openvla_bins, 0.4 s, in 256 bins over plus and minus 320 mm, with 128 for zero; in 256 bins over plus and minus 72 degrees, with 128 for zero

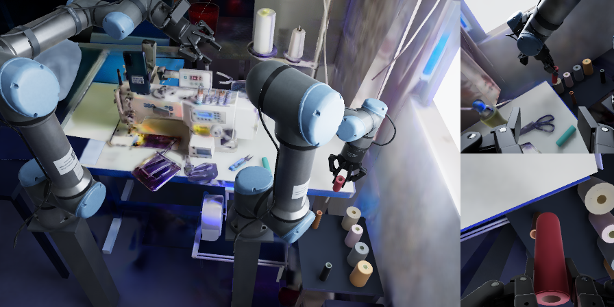R 390 102 1303, -19 80 57, 87 41 -28, 30. L -53 -316 1159, 82 56 16, -49 81 -34, 55. Camera 1242, 2 -70 -71

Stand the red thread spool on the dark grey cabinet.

128 128 128 128 128 127 0 128 128 128 128 128 128 158
